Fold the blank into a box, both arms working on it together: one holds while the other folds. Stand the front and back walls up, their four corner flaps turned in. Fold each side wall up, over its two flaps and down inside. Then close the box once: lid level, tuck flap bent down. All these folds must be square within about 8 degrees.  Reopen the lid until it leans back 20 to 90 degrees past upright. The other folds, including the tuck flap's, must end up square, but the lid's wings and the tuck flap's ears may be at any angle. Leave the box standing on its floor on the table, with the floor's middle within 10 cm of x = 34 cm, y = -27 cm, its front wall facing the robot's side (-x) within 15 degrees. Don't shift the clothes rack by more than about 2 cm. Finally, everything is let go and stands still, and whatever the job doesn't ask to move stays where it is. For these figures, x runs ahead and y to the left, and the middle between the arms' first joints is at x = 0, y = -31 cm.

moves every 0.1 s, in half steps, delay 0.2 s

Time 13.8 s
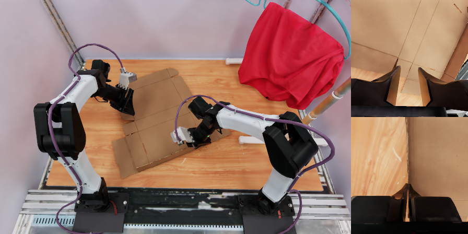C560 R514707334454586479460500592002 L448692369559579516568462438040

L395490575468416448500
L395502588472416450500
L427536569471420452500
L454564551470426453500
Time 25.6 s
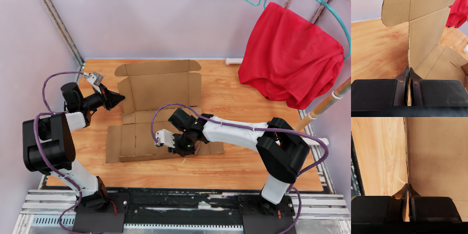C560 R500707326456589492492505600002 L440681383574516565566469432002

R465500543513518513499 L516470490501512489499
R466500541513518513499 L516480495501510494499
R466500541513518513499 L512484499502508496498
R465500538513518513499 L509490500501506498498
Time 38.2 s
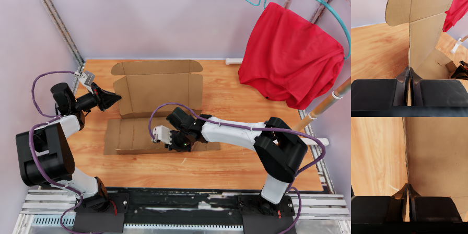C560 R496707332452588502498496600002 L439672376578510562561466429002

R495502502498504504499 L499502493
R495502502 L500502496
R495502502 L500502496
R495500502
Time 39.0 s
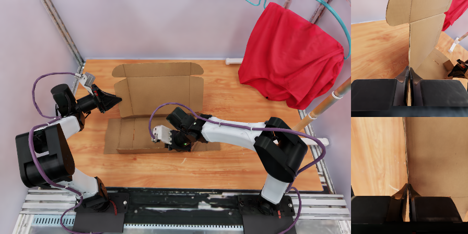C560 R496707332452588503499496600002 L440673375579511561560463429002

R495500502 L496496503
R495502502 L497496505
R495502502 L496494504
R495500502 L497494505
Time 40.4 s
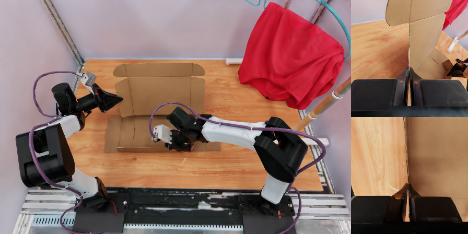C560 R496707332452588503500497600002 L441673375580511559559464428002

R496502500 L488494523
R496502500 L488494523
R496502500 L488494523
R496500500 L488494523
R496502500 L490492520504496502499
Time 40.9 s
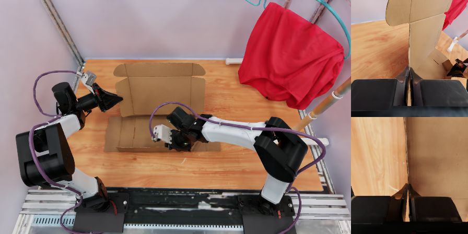C560 R496707332452588503500497600002 L441673375580511559558464428002

R496502500 L490490515505494503499
R496502500 L489490512505494503499
R496502500 L490492511505494503499
R496502500 L491492509505496503499
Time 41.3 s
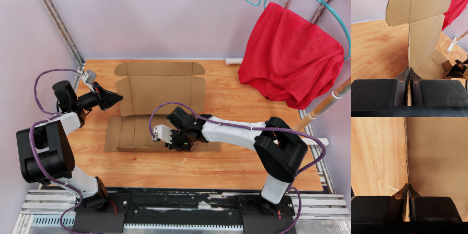C560 R496707332452588503500497600002 L441673377580511558558462428002

R496500500 L491494509505496503499
R496502498 L491494509505496503499
R496502500 L494496508505496503499
R496500500 L496498507505496503499
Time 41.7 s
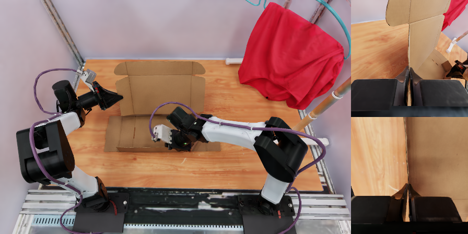C560 R496707332452588503500497600002 L441672377580511558558461428002

R496500498 L495498506504498504499
R496502498 L496500504504498504499
R496502498 L496502504504498504499
R496500498 L496502504
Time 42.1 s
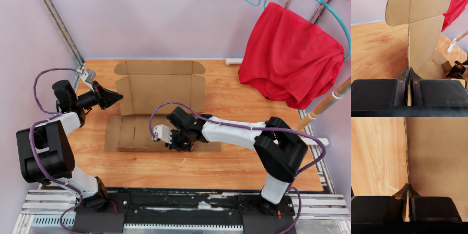C560 R496707332452588503500497600002 L441672377580510558557462428002

R496500498 L496502504
R496500498 L496502503
R496502498 L496502503
R496502498
R496502498
R496502498
R496502498
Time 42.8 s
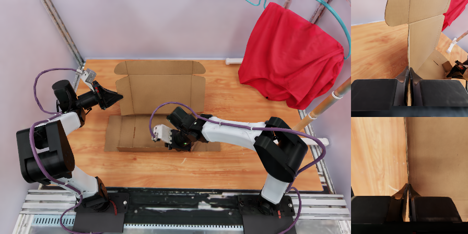C560 R496707332452587503500497600002 L441672377580510558558462427002

hold
R496502498
hold
hold
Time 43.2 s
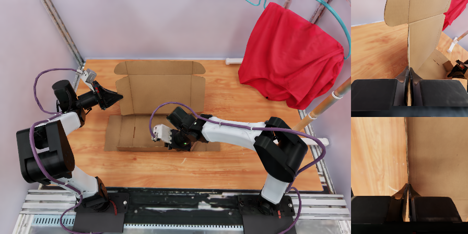C560 R496707332451587503500496600002 L441672377580511559558464427002

hold
L499498506
L498498513
L498498517
R503502495 L499500520
R505502494 L501498521
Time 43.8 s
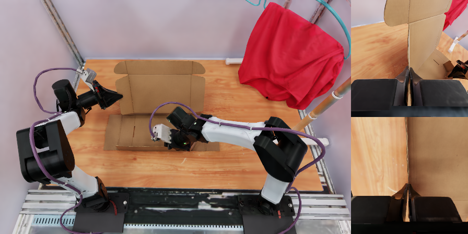C560 R495707333450587504501496600002 L440672378580511559558464427002

R505502494 L500496522
R507502495 L500494518
R506502492 L500492513
R506502492 L499492511
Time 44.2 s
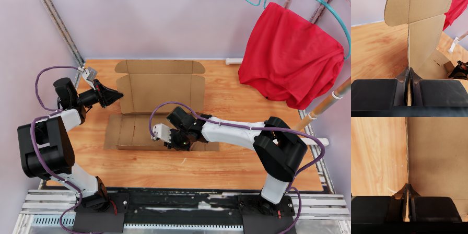C560 R495707333450586504501496600002 L441673380581511558557463427002

R506502492 L499492511
R507502495 L499492511
R507502495 L499492511
R505502494 L498492508
R506502492 L499494506
R505500494 L498494504
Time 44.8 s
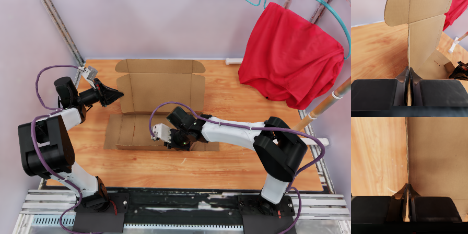C560 R495707333450586504501496600002 L441673381581511558557463427002

R504500496 L498496504
R504500496
R504500496
R504500496
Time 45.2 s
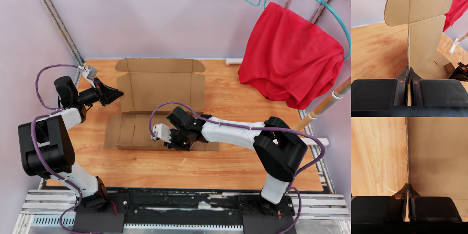C560 R495707333450586504501496600002 L441672381580511558558463427002

R504500496
R504500496
R504500496
R504500496
R503500495
R503500495
R504500496
R504500497
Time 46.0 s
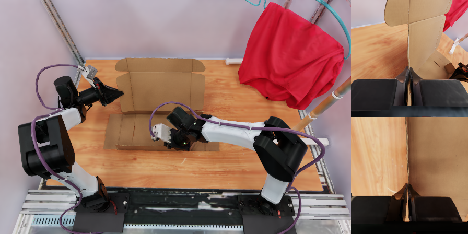C560 R495707333450586504501496600002 L441672382580511559558463427002

R504500497
R504500497
hold
hold
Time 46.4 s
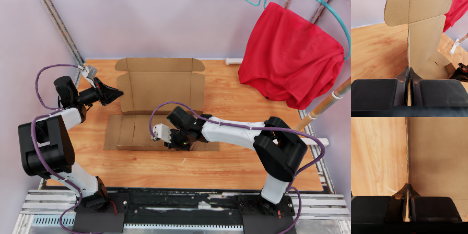C560 R495707333450586504500496600002 L440672382580511559558463428002

hold
L501500503
L501502507
L501502512
L500504513
L499502511
L499500506
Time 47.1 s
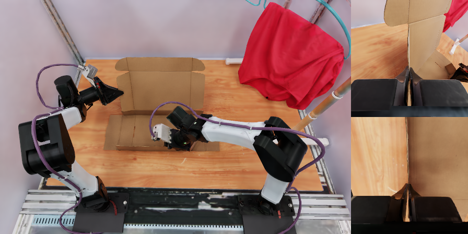C560 R495707333450587503500497600002 L441672383580511559558463428002

L501498503502500501519
L499498502502500501519
L490506515502500501516
L489526517490502493500
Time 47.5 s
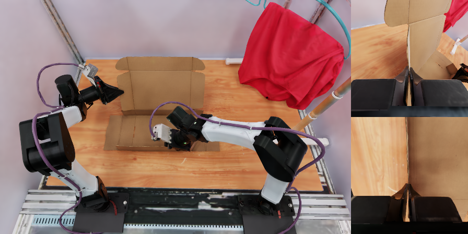C560 R495707332450587503500497600002 L440672385579511560560466427011

L490550524480506490500
L495564529477510488500
L470566512467508486500
L439564492461504485500
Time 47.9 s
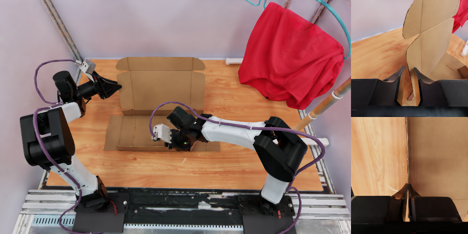C560 R496707332451587502500497600002 L436672392577509563563473427020

L440574472434502480480
L459588461412500476480
L497608452390502469488
L519628440375500464500
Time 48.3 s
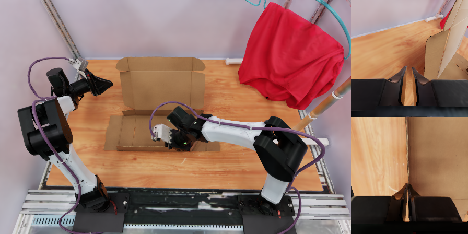C560 R496707332451587502500497600002 L423678399573515566567469433006

L531638426365496461500
L540636417361492461500
L555622413369490463500
L566602419378490466500
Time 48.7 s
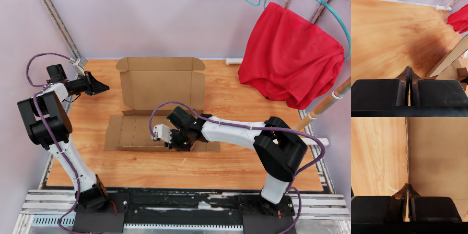C560 R496707332451587502500497600002 L417691400572536559567441454000

L597564419408494469500
L619532419433498473500
L609508396453500474500
L585492379464498478500
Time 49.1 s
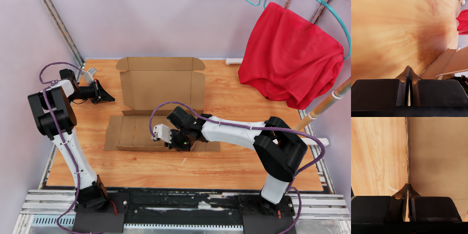C560 R496707332451587502500497600002 L422707395572553544564425486000

L559468387478494482500
L545460402486492484500
L558464406488498485500
L574478403483502485500
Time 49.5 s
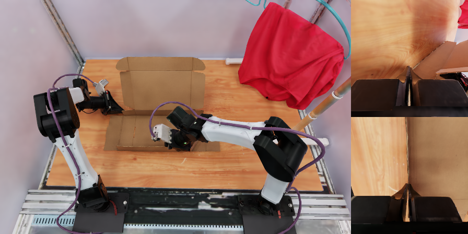C560 R496707332451587502500497600002 L434711382575556536561421494000

L527482393483500489500
L476478387486496493500
L448474368490492497500
L436476342490490497500
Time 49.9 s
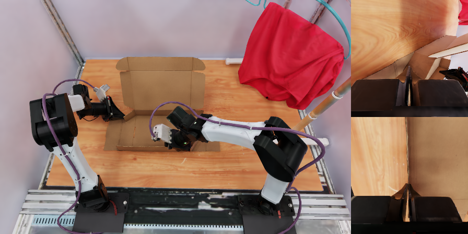C560 R496707332451587502500497600002 L437709372574556537563423493000

L472482311487492495500
L505484299487498494500
L527486299488498492500
L535484305489494490500
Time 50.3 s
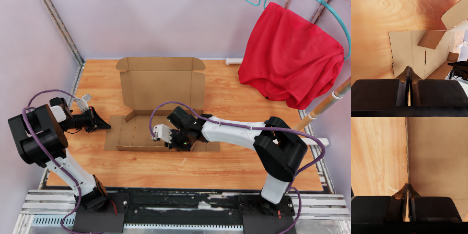C560 R496707332451587503500497600002 L421707356565561546570429495000

L551490345488490483500
L570494379485490477500
L609496425485496472500
L636494452486500470500
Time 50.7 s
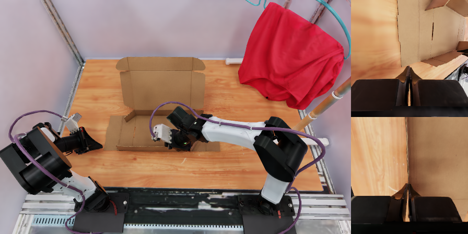C560 R496707332451587503500497600002 L417706336556564552576436497000

L623490488486502470500
L594486518486498470500
L556490535482490469500
L541494539480488470500
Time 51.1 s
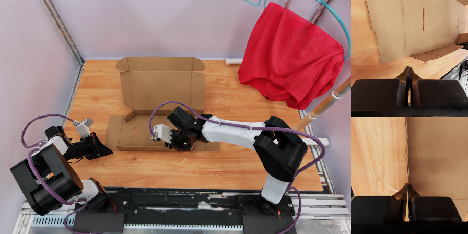C560 R496707332451587503500497600002 L428707330558565550577437493000

L539490538480490472500
L545490536484492474500
L556492522483494476500
L562496511481494475500
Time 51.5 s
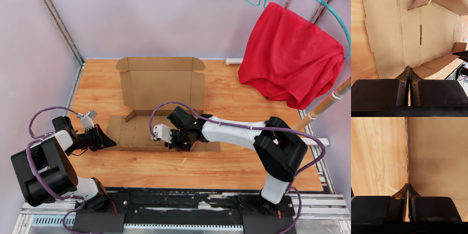C560 R496707332451587503500497600002 L431707339559563551575435494000

L559496498479496476500
L553498489479496476500
L544500480478496478500
L538500474479496478500
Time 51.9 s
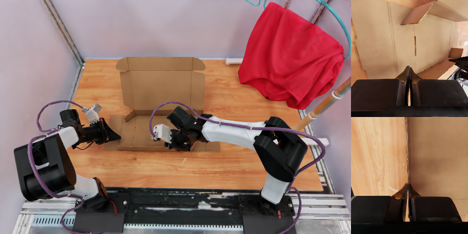C560 R496707332451587503500497600002 L435706347560562551574434493000

L533502470479498480500
L532502467479498480500
L533504465479500480500
L533502465479500478500
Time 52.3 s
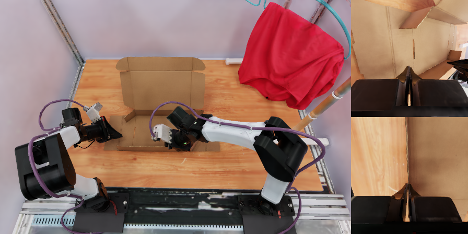C560 R496707332451587503500497600002 L436706348559561552574433494000

L531504464480500481500
L528502467484502483500
L523502471488502485500
L518502478492502489500
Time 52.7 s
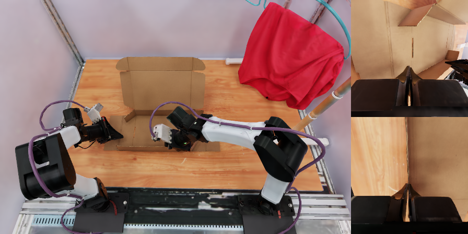C560 R496707332451587503500497600002 L437706347560562550572431498000

L510502485495502493500
L503502495
hold
L498500504
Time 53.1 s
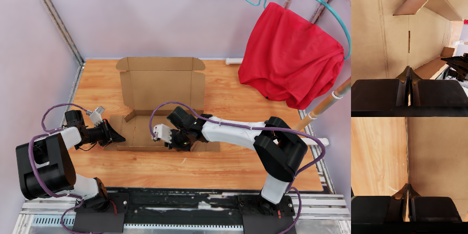C560 R496707332451587503500497600002 L440706344565561547568426502000

L497500505
L497498505
L496498504
L496498504
L497498505
L497498505
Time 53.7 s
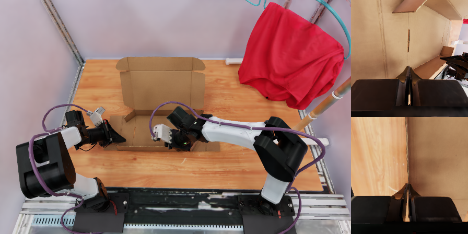C560 R496707332451587503500497600002 L441706343565560546567426502000

L497498505
L475498532
L453496557502502501500
L443496587
L442494603
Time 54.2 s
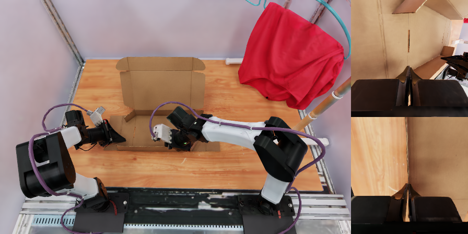C560 R496707332451587503500497600002 L440706345565560546568426501000

L459494603
L474494605498502499500
L493498597
L509500589496500498500
